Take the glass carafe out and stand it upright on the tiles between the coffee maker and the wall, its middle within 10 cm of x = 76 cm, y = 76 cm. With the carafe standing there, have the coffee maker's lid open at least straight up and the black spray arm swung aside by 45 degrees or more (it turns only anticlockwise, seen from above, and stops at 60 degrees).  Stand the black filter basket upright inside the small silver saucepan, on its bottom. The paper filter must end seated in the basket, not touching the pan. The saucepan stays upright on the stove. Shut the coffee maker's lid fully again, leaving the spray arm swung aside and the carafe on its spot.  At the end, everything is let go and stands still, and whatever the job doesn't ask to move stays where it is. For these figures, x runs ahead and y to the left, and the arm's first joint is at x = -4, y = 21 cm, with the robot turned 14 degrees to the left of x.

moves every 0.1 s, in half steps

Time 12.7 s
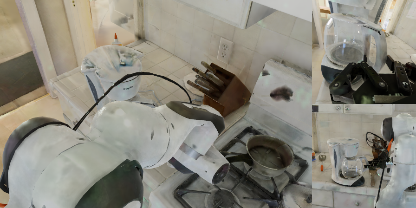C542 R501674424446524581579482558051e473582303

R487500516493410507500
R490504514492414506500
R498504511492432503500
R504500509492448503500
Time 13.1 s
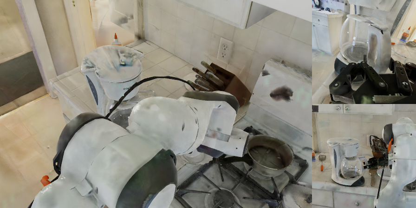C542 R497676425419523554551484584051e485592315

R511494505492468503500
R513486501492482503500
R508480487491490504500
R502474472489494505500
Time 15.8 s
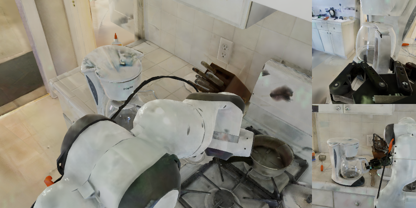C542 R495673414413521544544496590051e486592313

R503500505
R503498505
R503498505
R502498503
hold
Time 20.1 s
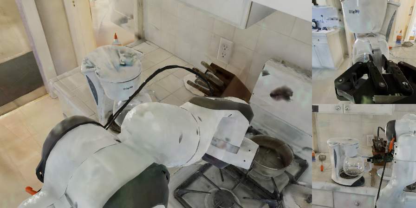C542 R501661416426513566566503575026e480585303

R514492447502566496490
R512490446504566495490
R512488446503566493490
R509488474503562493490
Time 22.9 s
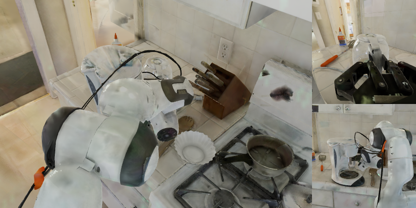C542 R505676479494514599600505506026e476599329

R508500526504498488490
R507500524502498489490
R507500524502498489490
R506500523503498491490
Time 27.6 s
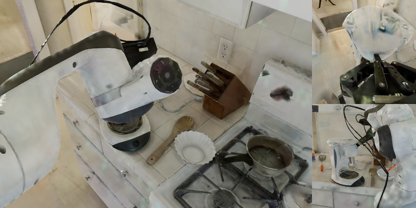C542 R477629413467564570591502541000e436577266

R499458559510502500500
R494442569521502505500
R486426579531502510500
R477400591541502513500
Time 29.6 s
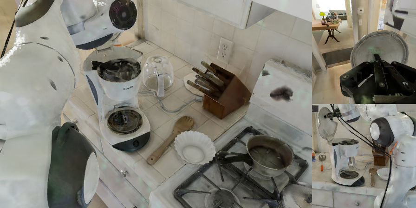C542 R448587470460528587591500542000e454578301

R517492515504500492500
R525500495504494478500
R535506476502488464500
R548514446503480444500
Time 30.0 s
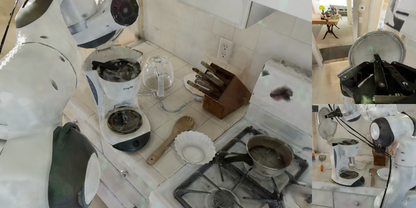C542 R450587469460531586589489545000e454578300

R555522421502474428500
R559532402500468418500
R556538391499466413500
R549548394493462412500
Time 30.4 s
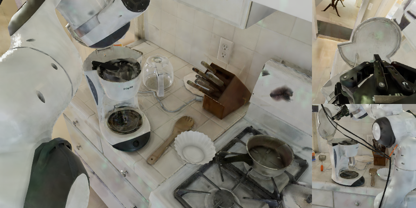C542 R458590457463547580570458557000e452576293

R540556402489458413500
R528566418480456414500
R521570432477452416500
R517572443474452419500
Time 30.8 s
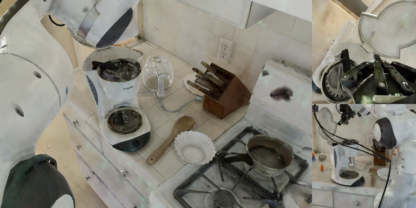C542 R462600444473570566534443574000e450575287

R515568451470450421500
R513562455470450421500
R510556462471448423500
R510552464470448424500
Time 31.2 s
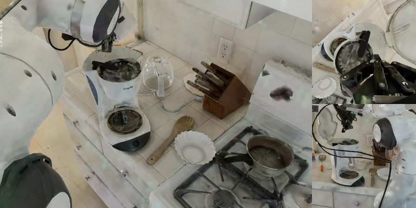C542 R465611435492587548494451587000e449575287

R510552464468448425500
R507544471472452434500
R504540478475456442500
R503532486481464458500
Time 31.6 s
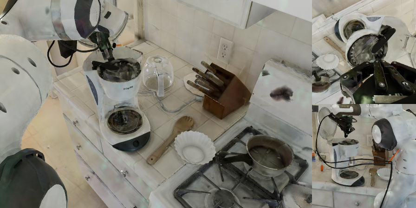C542 R466617429515592536463472589000e447576287

R500526493486472469500
R499516498490478482500
R498508504493484490500
R496504505497488495500
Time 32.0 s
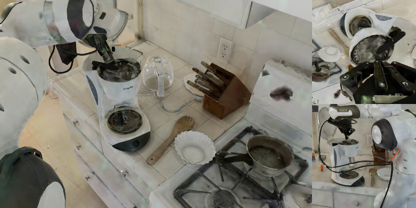C542 R467620428522592533456479587000e447576287

R495502506498488497500
R493502507498490497500
R493502507499490498500
R496502508499492498500
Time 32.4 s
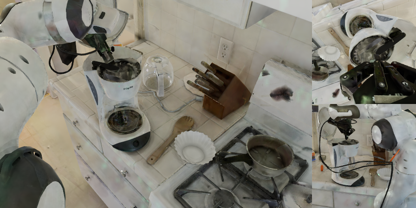C542 R466620428522592533453481586000e446576287

R497502507499494498500
R500502507
R502502506
R503500505
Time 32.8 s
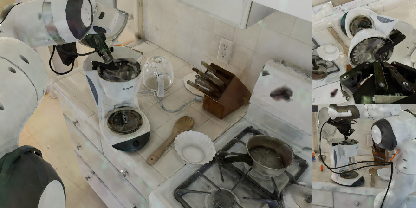C542 R466621428522592532451482585000e446576287

R503498505
R501496504
R499496506
R499496506
R499496506
R501496504
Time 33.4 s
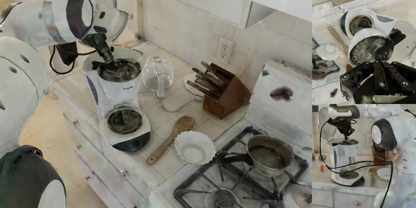C542 R466620428522592532451481585000e447576288

hold
hold
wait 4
R495512493
R492524488
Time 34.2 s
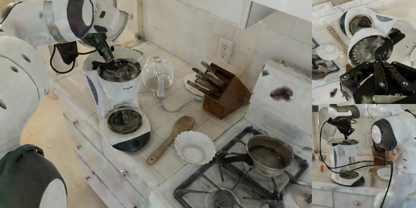C542 R466620429521592533451481585000e447576288

R486556483
R483584478
R488584493
R497572509
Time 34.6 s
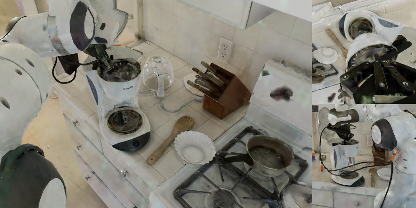C542 R465630429521592532450482584000e447576288

R505542533
R512520553
R507506563
R501494572
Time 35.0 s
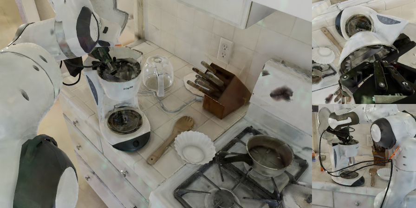C542 R466633436522592533450482584000e450577293

R492492571
R486494565
R481498557498504504500
R477500552496504505500
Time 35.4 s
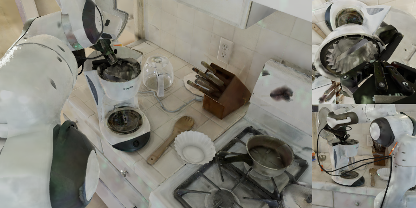C542 R466632445522591535450480584000e454579302

R478502546495504503500
R479502541495504503500
R480504531496504505500
R478506525
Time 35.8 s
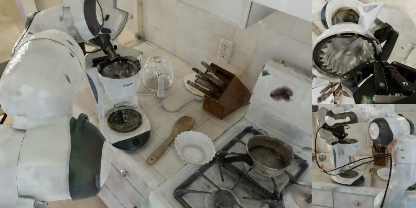C542 R465631450522591534450481585000e457581307

R482498512
R484488501
R493470486498504504530
R500454471497506507530
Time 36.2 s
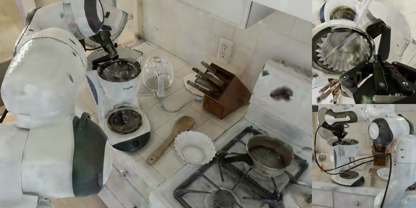C542 R466629451522591534451480585008e457581308

R520458445494516516527
R539464422491524523518
R553472411489530527509
R556478408490530528500
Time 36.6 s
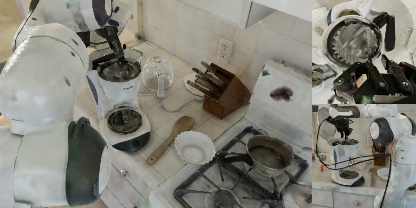C542 R472623444517594530463478590031e457580305

R538486421491524523500
R521492435492518517500
R502502450493510512500
R490506461494506509500
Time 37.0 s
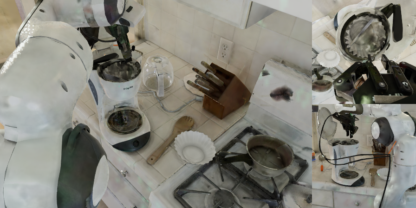C542 R478620439512595528472476593031e457579302

R487510467495504506500
R487510470495504506500
R489508469496504505500
R487508470496504505500
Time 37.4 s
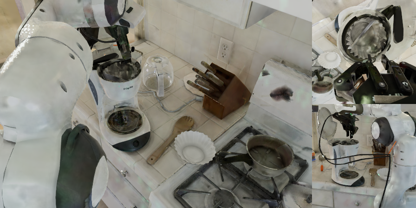C542 R477621437511596527473477593031e457579302

R491506472
R494502480
R495502489
R496500498
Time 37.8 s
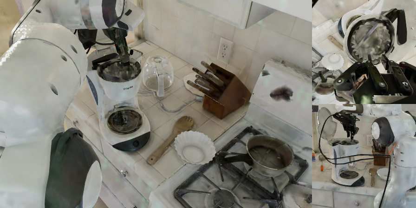C542 R477621434510596526474478594031e456578299

R497502502
R499502506
R500500507
R500500507
R500500507
R500500507
R500500507
R500500507
R502500506
R502498506
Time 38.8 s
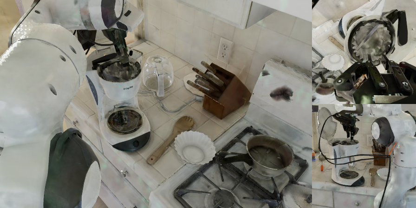C542 R476622434510596525474478594031e455578299

R502498506
R502496506
R502496506
R501496504
R501498504
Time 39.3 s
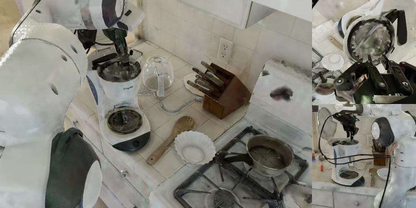C542 R476622434510596526474478594031e456578299

hold
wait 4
R501500497495494496500
R504502495494490495500
R507508488484476487500
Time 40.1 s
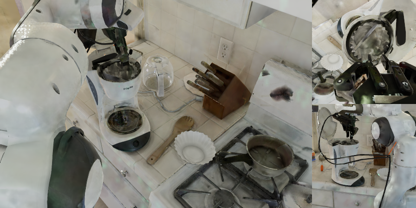C542 R476622435510596525472478594031e456578300

R511512480475464481500
R514514474468456478500
R515514475464450476500
R515514475461448475500
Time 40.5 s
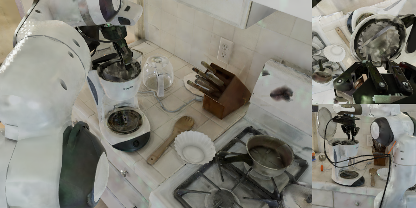C542 R478624432517597515453495588031e457580304

R515512475461446475500
R514512478461446475500
R516510477461446475500
R515508475463450477500
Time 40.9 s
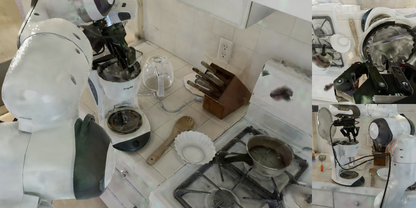C542 R479627429527596503433516572031e459582309

R515508475466454479500
R516516477474466484500
R517524479480476489500
R519530478486486490500
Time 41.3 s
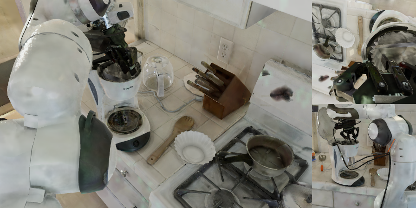C542 R481630428533594498424528559031e459583311

R519532475487490492500
R516524477491494494500
R514512481494494495500
R513510484497494495500
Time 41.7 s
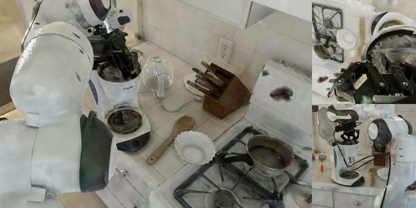C542 R481633427534594495424530558031e459583312

R513514487497494495500
R511520488497494495500
R510524490499494496500
R509526492
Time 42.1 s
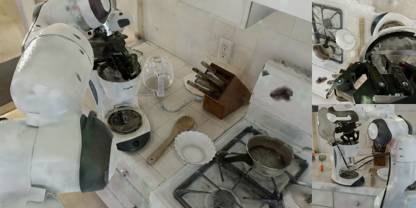C542 R481636427534594495424531557031e459583312

R509524492501496497500
R508518490
R507518488
R507516488504498502492
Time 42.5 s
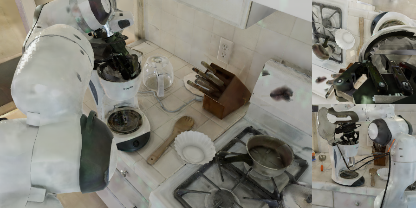C542 R481636428534594496423530557030e459583311

R505516487507498507492
R504516485512498518494
R500518483516496528500
R501516480519496531492
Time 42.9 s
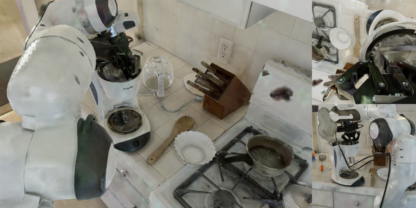C542 R481635429526597503421519559022e459581308

R501516477520496530492
R504514473519496528494
R502514472518496526500
R503514469515496521500
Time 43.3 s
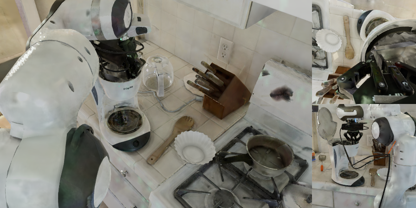C542 R481635429510599513420500560014e458579302

R503514469513498515500
R502514472508498509500
R501512473505496504500
R499512474
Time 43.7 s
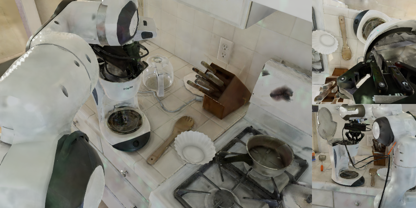C542 R482635429505598518420493560014e457578299

R500514476
R500512476500496500486
R501512477498498501486
R499512481497498499488
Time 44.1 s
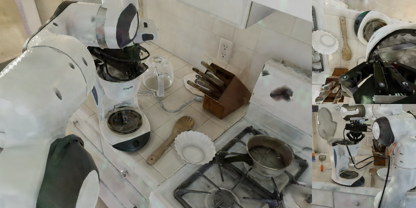C542 R482636427505598519419493559001e455577297

R498510489
R498510497
R497508499
R497508502
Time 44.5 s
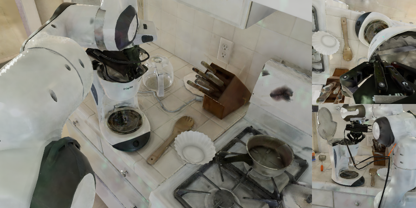C542 R482636425505598519419493558000e455577295

R497506502
R498506504
R498506504
R498506504
R498506504
R498506504
R498506504
R498506504
R490504510
R481502515499500503500
R475500520
R468498524501500504500
R473498524
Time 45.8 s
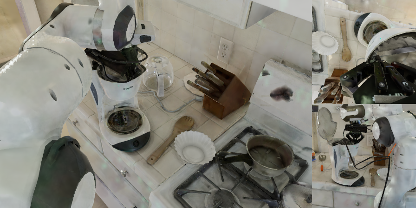C542 R480636426505598519418493557000e455577296

R479496522
R485496520501504504500
R494490519502506503500
R499482516503506501500
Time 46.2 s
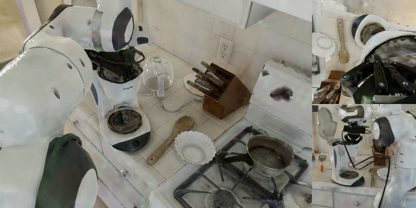C542 R478638427503598518418492557000e455577297

R502480513503506501500
R502480513
R502480513
R501484509
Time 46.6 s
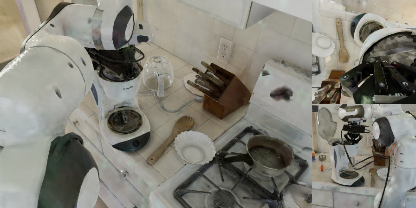C542 R478637428503598519419491558000e455577297

R501490504
R502496499
R502500496
R503502493
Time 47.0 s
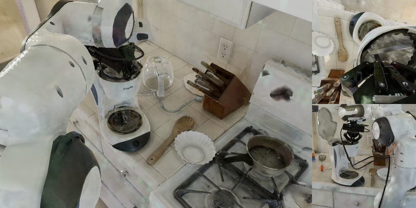C542 R477636429502598520419490558000e456578298

R504502495
R504502495
R502500496
hold
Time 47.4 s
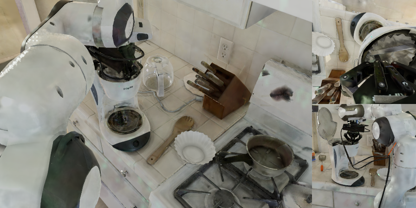C542 R478636429503598519419491558000e456578298

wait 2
R495500503503506501500
R490502510504510502500
R474506525505524504500
R459508540509536506500
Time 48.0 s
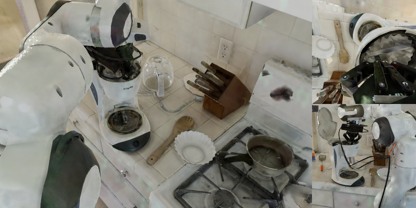C542 R476636429503598519424490564000e456578298

R451510553510540508500
R450512561513540508500
R461510556512530507500
R471508549511522505500
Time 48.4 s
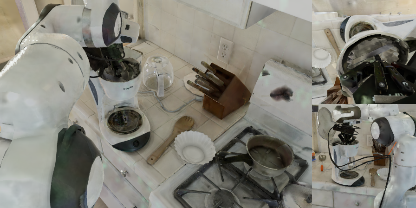C542 R469638435504598521438486577000e456579301

R477504545508514504500
R481500542507510503500
R482498541507504503500
R484500540506502501500
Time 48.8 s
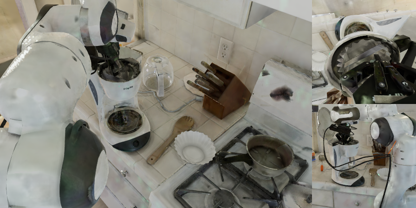C542 R466638439505597522442485580000e457580304

R488500532
R493500524
R494500516
R496500512
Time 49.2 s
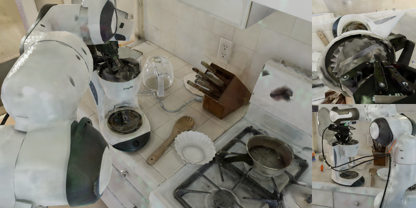C542 R465638441505597522442484580000e458580306

R503496501500500500500
R509492492
R526484470493500493500
R540476449486500490500
